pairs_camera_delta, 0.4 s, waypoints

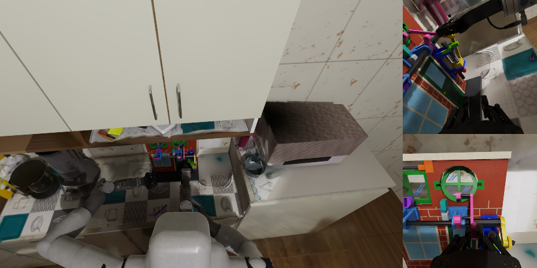R -90 149 1125, -7 -80 60, 100 -3 7, 9. L -236 251 1153, 93 -8 37, 18 96 -23, 21. Camera 1231, 2 -63 -77

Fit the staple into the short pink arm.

R: position x=-3 y=+1 z=+0 rotation rx=+0.6 ry=+0.1 rz=-0.2 grip=-9 | L: position x=+0 y=+0 z=+0 rotation rx=+0.1 ry=+0.0 rz=+0.1 grip=+1
